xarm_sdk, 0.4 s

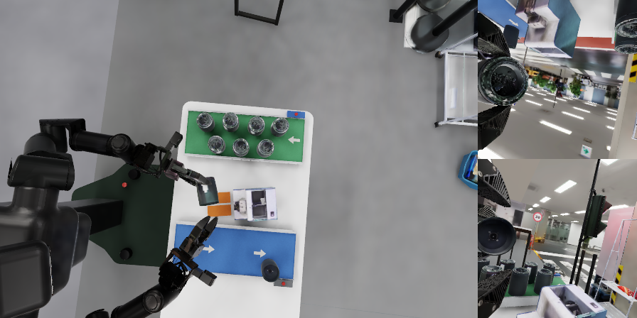R 467 143 284, 47 88 -4, 18 -13 -97, 94. L 438 227 266, 94 -33 -5, 12 20 97, 69. Camera 542 259 1283, -2 8 -100, 99 11 -1
right.set_servo_cartesian([466.9, 142.8, 283.8, -92.1, -12.7, -27.7])
right.set_gripper_position(850)
left.set_servo_cartesian([438.0, 227.0, 266.0, 93.1, 13.3, 71.7])
left.set_gripper_position(625)

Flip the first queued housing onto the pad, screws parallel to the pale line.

right.set_servo_cartesian([461.3, 148.5, 287.4, -91.6, -12.8, -27.5])
left.set_servo_cartesian([440.8, 219.0, 270.1, 92.4, 13.4, 71.2])
left.set_gripper_position(259)
